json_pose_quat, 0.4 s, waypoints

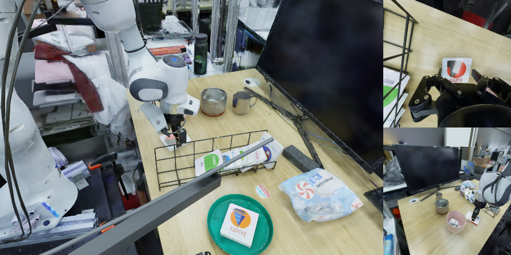R 425 108 21, -3 11 -99, -11 99 12, 88. Camera 202 -527 667, 33 68 -66, 90 -43 0
{"arm": {"position": [0.425, 0.108, 0.021], "rotation": [0.013, 0.056, -0.997, -0.058], "gripper": 0.088}}

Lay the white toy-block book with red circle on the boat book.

{"arm": {"position": [0.431, 0.104, 0.011], "rotation": [0.004, 0.053, -0.997, -0.051]}}
